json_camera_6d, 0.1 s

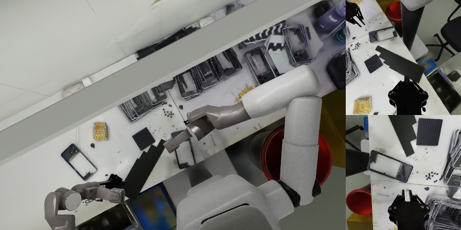R 77 61 1061, -6 9 99, -57 -82 4, 15. L -210 292 1019, 58 7 81, -4 100 -6, 0. Camera 1131, 0 -5 -100
{"right": {"position": [0.077, 0.061, 1.061], "rotation": [-0.821, 0.560, -0.107, -0.567, -0.823, 0.042], "gripper": 0.015}, "left": {"position": [-0.210, 0.292, 1.019], "rotation": [0.816, 0.000, -0.578, -0.041, 0.998, -0.058], "gripper": 0.000}}

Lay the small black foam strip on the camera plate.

{"right": {"position": [0.113, 0.024, 1.037], "rotation": [-0.859, 0.487, -0.154, -0.499, -0.866, 0.043], "gripper": 0.014}, "left": {"position": [-0.210, 0.292, 1.019], "rotation": [0.816, -0.001, -0.578, -0.040, 0.997, -0.058], "gripper": 0.000}}
